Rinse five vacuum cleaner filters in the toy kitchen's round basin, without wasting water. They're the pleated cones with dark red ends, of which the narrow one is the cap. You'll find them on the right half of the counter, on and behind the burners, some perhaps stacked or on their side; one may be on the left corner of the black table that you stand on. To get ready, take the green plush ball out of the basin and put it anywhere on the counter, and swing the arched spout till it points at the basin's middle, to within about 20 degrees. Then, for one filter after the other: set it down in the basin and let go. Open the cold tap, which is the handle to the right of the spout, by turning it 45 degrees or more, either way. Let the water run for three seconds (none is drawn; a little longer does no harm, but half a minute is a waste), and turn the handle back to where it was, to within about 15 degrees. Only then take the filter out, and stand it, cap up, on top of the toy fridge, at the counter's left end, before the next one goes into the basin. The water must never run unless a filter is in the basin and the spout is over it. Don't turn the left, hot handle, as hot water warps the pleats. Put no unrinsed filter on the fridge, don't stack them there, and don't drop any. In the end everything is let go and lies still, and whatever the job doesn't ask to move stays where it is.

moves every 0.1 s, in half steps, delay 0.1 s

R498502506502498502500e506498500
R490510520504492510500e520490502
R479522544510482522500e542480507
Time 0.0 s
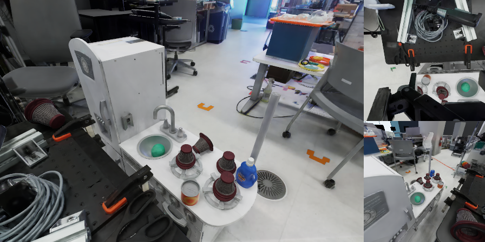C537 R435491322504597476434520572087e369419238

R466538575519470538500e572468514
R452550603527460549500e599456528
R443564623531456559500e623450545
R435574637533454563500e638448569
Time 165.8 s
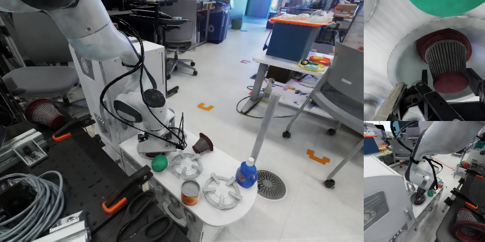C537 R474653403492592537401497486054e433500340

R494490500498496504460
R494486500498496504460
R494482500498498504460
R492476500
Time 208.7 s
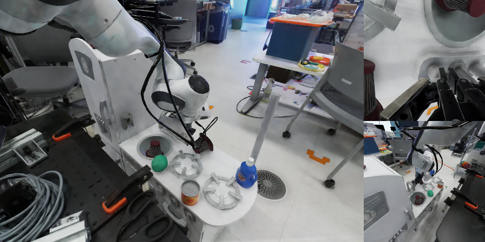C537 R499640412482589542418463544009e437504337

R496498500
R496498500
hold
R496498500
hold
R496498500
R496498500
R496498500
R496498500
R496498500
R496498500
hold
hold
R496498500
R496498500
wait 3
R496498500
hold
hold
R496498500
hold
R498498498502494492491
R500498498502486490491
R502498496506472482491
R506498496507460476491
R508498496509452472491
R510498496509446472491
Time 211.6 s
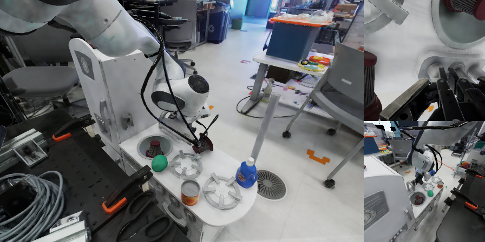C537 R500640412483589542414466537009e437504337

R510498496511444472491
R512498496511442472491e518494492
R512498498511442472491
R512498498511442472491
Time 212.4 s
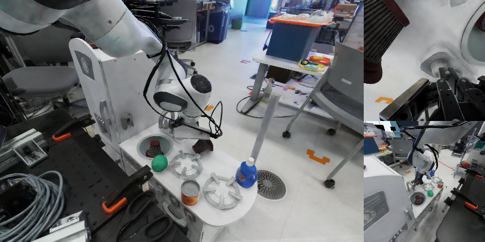C537 R502640412484589542402490484009e440505335

R512498502511440472491
R512498504511440472491
R512498504511440472491e522504486
R512500506511442474491e522504486
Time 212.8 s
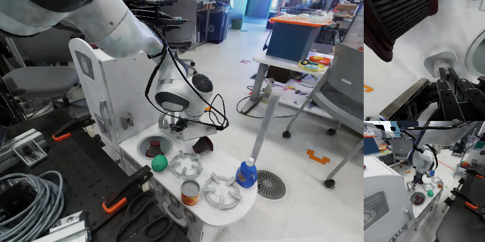C537 R504640412484590541409503459009e441506335

R510500506512450478491
R508500504512458482491
R506500504508470486491
R504500502506480490491
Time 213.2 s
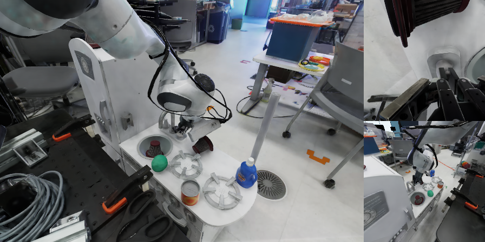C537 R505640413484589542420513442009e443506333

R502500502504486492491
R502500502504488494491
R502500502504490494491
R502500502504490496491
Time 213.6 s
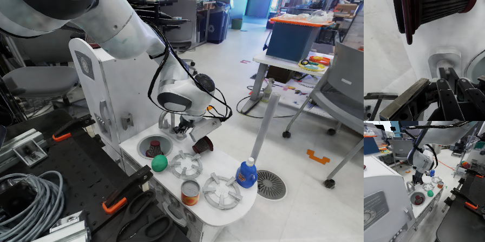C537 R505640413484589542422515439009e443506333

R502500500504492496491
R502500500502494498522
R502500500502496498522
R500500500502498498521
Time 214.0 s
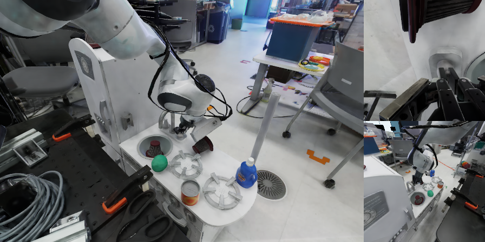C537 R505640413484589542424516437014e443506333

R502498500500500500512
R504498500
R506498500
R504498500
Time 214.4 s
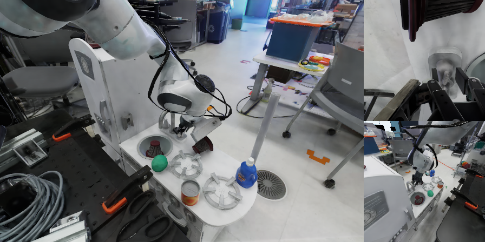C537 R505640413484589542426517435031e443507333

hold
hold
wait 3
R502480488496510502500
R503460476494516504500
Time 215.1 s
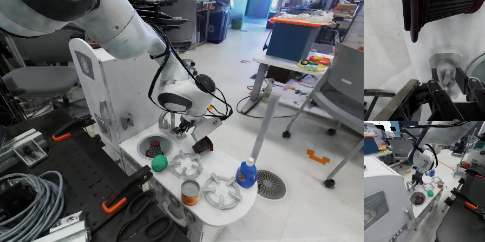C537 R505640413484589542425517436031e443506333

R489450452490524508500
R468446431486530510500
R454452429486528510500
R428464430486530512540
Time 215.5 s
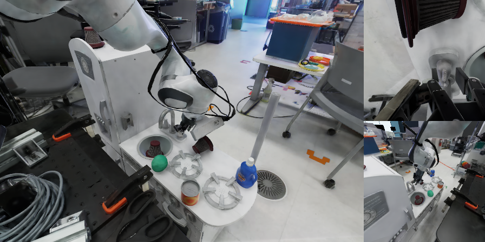C537 R507635409485590541418512444031e443499334

R408476432486532512540
R403486436486532512540
R395494448486532510535
R393500460486534510526
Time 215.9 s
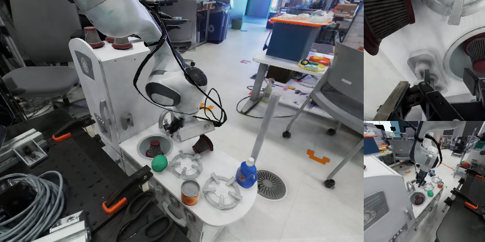C537 R497634401485591538411504456056e439489337

R397502470486532510518
R412510482486530510509
R430514490488528508500
R448516493490524506500
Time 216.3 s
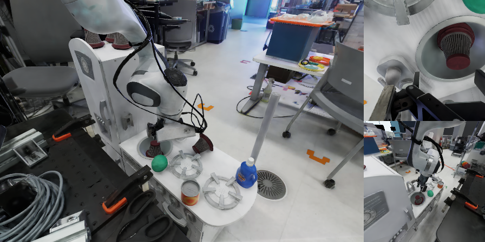C537 R483636399485593534405496468078e434485340

R462516495492522504500
R472518495494518502500
R482520494494516500500
R488524494496514500500
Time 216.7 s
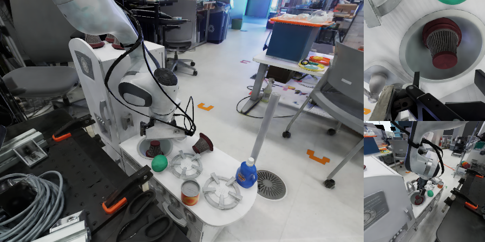C537 R476638400484594531403491477078e430485342

R494524496496512500500
R496526500496510498500
R498526504498510498500
R500526504498510498500
